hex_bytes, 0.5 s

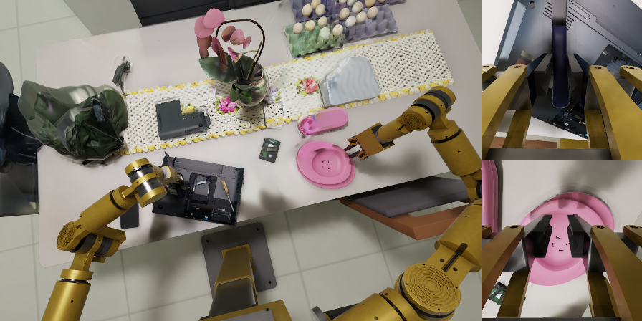R 430 947 214, 0 100 0, 47 0 -88, 19. L -264 994 98, 0 100 0, 94 0 35, 18. Camera 1052, 0 98 19, 100 0 0

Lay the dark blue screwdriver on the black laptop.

800800800800800800C4E7EC810835800800800FFF
